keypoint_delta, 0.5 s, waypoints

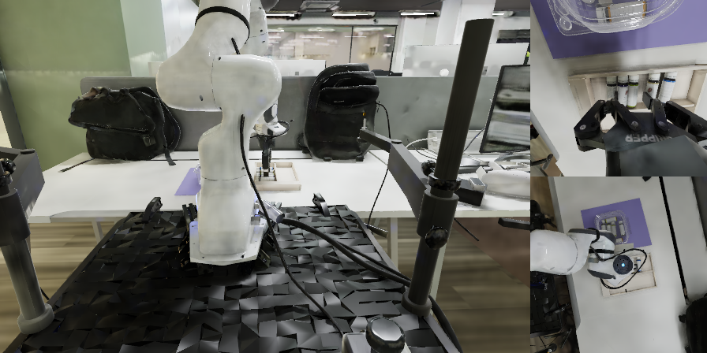R 6 411 1165, 0 100 1, 9 -1 100, 58. Camera 443, 0 35 94, 100 0 0

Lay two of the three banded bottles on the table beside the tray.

R500513501500499501500501492
